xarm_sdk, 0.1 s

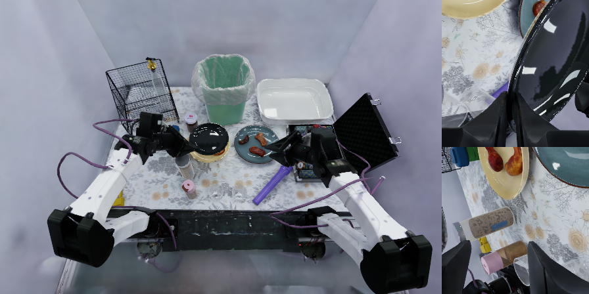R 253 -156 176, 63 56 -53, -32 -43 -84, 44. L 262 143 193, 48 -52 -71, 43 -57 71, 4. Camera -119 25 848, 50 1 -87, 0 -100 -2
right.set_servo_cartesian([253.1, -155.5, 176.0, -122.1, -5.1, -45.2])
right.set_gripper_position(405)
left.set_servo_cartesian([261.9, 142.7, 193.0, 135.1, -3.1, 40.0])
left.set_gripper_position(40)

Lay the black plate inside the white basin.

right.set_servo_cartesian([253.0, -155.5, 175.9, -122.2, -5.1, -45.1])
right.set_gripper_position(397)
left.set_servo_cartesian([289.0, 104.3, 196.2, 132.9, -6.7, 39.2])
left.set_gripper_position(0)
